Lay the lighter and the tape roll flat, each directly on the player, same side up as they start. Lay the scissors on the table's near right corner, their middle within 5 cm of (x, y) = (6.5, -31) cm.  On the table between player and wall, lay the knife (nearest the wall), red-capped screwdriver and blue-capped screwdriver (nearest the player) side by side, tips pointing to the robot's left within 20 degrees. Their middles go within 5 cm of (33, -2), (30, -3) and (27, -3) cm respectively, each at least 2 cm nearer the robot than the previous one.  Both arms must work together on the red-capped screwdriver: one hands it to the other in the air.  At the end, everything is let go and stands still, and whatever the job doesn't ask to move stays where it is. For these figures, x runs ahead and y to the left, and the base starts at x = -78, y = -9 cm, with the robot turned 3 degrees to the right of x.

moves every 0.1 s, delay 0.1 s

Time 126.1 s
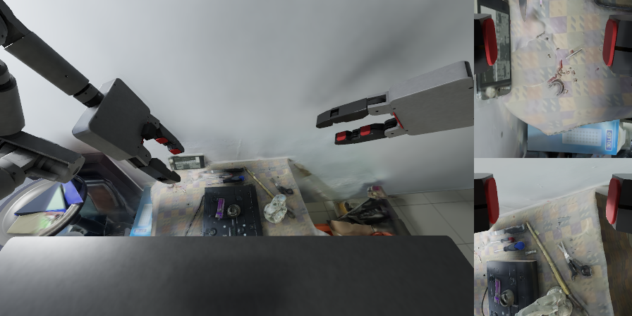C552 R586594356444571543579561501106e672517243 L446616334531595508503507400106e376566309 E500552

R521494497514494499500e512524470
R519495497513495499500e509524471
R518495498513496499500e507523472
R516497497512496499500e505522473
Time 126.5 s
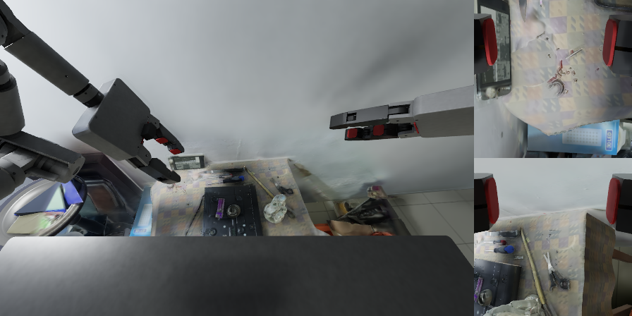C552 R594591354441562552579558520106e676527231 L446616334531595508503507400106e376566309 E500552

R514496497511497499500e503521475
R513496497511498499500e501520477
R511495497510498498500e501520478
R510497497509498498500e500517482
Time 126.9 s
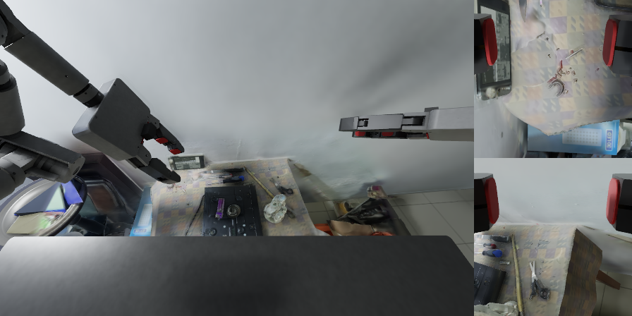C552 R600589353440554559579552532106e677536221 L446616334531595508503507400106e376566309 E500552

R508496498509498499500e499515484
R507497498507499499500e499513486
R506498498505499499500e499511489
R505499498504499499500e499509491
